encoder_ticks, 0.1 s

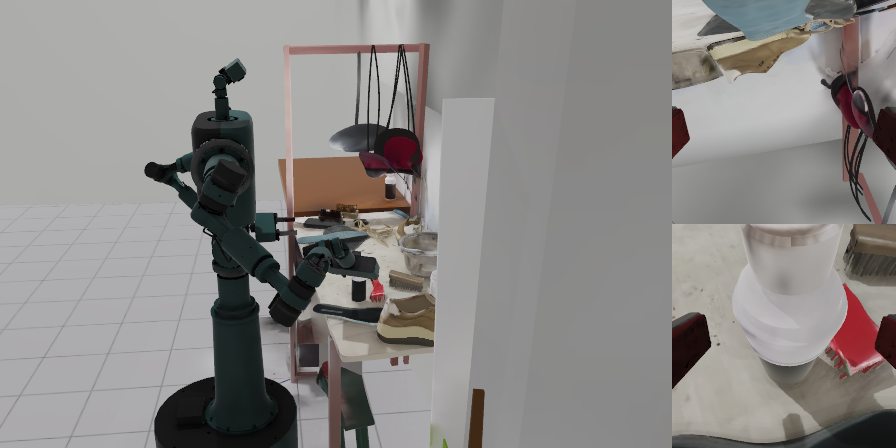R joints 150 -43 -5 119 39 -28 -155, 377 -160 93, 32 70 -64, 91 -42 0, 78. L joints -22 -76 126 -123 -33 -51 -115, 218 361 70, 100 1 -1, 0 98 21, 86. Camera 79 -1766 855, 13 93 -34, 99 -14 0
3751,1564,1986,3406,2488,1724,280,78,1799,1187,3486,644,1676,1468,741,86

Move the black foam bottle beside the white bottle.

3740,1535,1985,3377,2472,1728,288,71,1857,1158,3474,565,1727,1570,923,86
